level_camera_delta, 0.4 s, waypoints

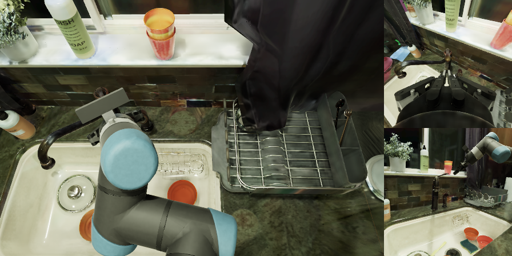R -191 524 284, -37 71 60, 85 0 53, 5. Camera 823, 0 89 45, 100 1 0

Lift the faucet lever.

R488524524500500500495
